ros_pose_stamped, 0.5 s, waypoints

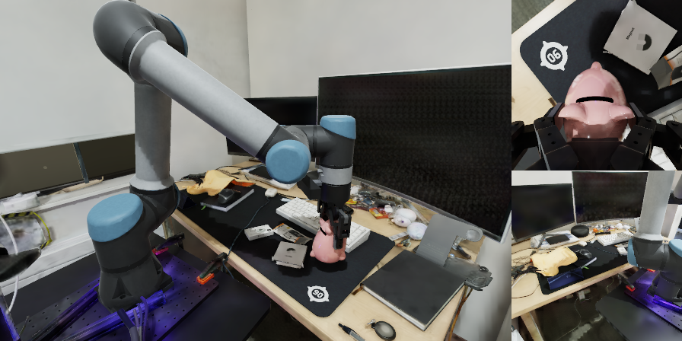R 334 -396 109, -1 0 -100, 71 70 0, 70. Camera -215 -576 487, 75 57 -33, 59 -81 -4
pose: {position: {x: 0.3343, y: -0.3961, z: 0.1093}, orientation: {x: -0.387, y: -0.922, z: 0.002, w: 0.002}}
gripper: {position: 0.0701}

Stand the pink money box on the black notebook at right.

pose: {position: {x: 0.3788, y: -0.5407, z: 0.1099}, orientation: {x: -0.426, y: -0.905, z: 0.003, w: 0.001}}
gripper: {position: 0.0300}
